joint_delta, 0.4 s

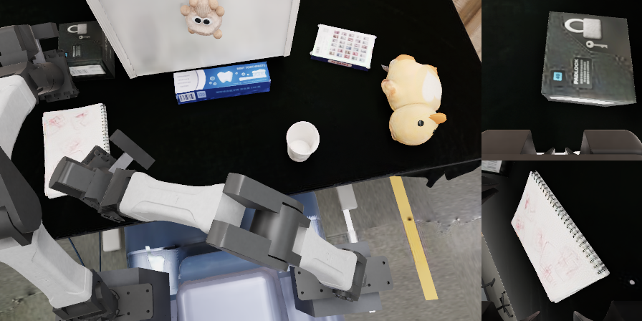R joints 66 126 94 -17 17 103, 244 285 70, 52 47 -71, -47 -54 -70, 39. L joints 8 114 85 -25 3 2, 475 307 64, 58 2 -81, 7 -100 2, 13. Camera 3 -48 830, 32 -2 -95, -11 -99 -2

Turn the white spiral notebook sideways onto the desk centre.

R514548544500505535499 L513552544479496509499
